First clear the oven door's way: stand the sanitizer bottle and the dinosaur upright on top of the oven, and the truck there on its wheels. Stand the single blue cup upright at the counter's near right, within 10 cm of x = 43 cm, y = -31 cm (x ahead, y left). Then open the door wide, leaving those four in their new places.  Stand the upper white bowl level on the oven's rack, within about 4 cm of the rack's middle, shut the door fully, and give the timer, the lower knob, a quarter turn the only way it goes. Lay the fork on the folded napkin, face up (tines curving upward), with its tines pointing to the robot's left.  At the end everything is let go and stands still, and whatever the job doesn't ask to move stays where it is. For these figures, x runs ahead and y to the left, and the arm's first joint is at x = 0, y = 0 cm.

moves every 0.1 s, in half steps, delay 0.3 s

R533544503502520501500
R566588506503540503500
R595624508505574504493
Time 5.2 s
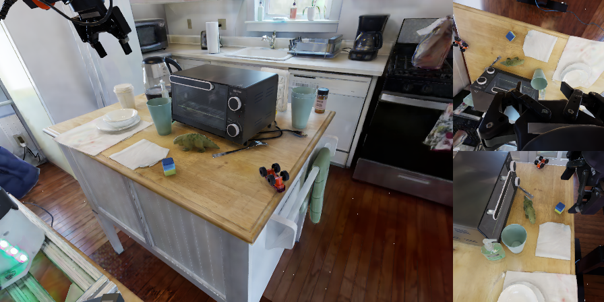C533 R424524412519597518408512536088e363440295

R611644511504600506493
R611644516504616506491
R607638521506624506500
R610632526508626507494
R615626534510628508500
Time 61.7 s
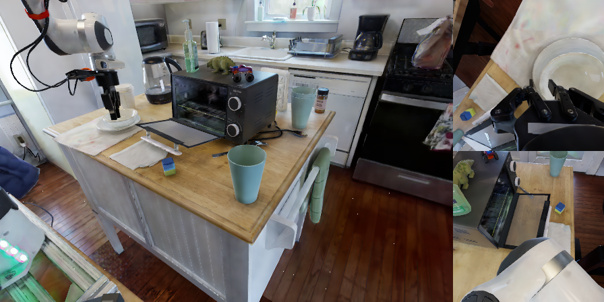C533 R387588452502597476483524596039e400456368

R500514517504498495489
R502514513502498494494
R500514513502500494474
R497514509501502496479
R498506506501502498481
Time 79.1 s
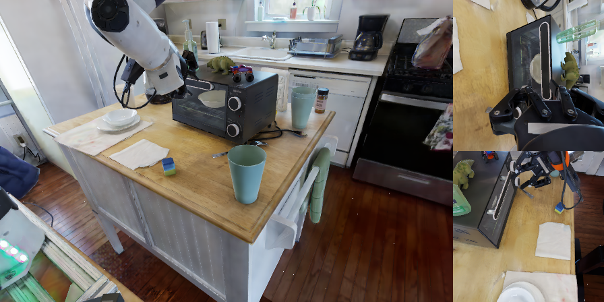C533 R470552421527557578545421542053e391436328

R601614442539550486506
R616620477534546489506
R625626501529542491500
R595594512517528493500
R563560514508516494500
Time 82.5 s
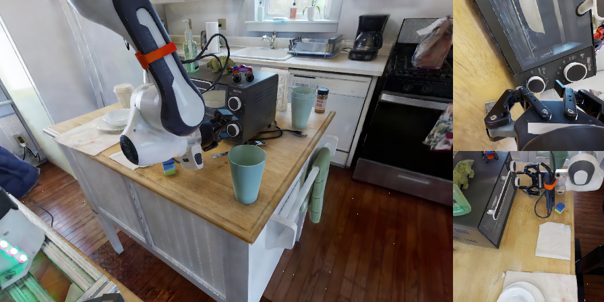C533 R501579413564524573544410491065e420453348

R520506509512504513460
R521504512525506526460
R521504512541510546460e530512481
R521504512551512560460e534512476
R519506511560512572490
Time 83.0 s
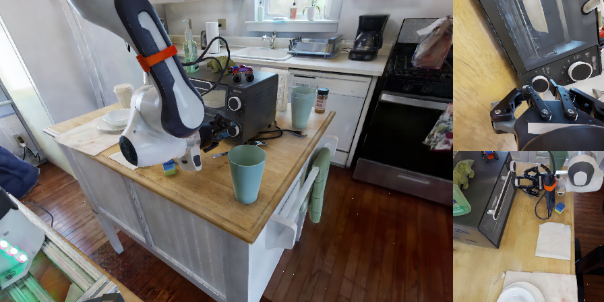C533 R500581413563525573548413489043e422453347

R519506511564512578490
R519508513566512578490
R517508512567512581490
R516510514567512581490
R514510515569512581490
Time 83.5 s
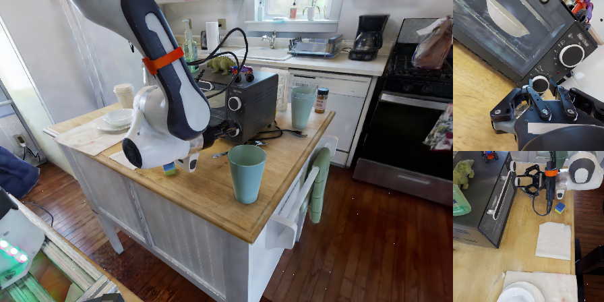C533 R500580413559524577575448459043e425454342

R514510515568512579490
R511510517568512579490
R510510519560512570490
R510510519554510563490
R508510520538504543490
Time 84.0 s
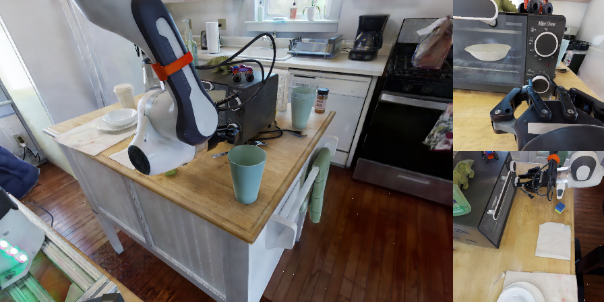C533 R501580413556521580581508442043e429455338

R508510520522500527490
R507510522514498515490
R505510521509498510490e520518498
R505510521508496507490
R505510521506496506490
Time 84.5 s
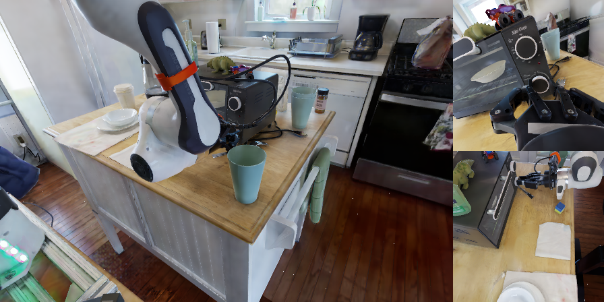C533 R502580412556518581572538442043e432457336

R505510521506496506490
R505510521504496506490
R505510521504496506490
R505510521504496506490
R505510521504496506490
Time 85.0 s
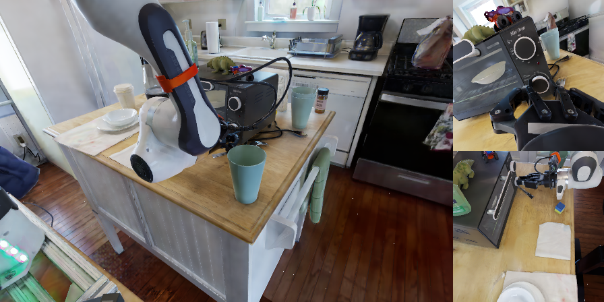C533 R502580412556517581572539442043e432457335

R505510521504496506490
R505510521504496506490
R501502509504496506524
R497494497504496506524
R491490488504496506524
R481492481504496506517
R459452466499488497508
R441408456495480490500
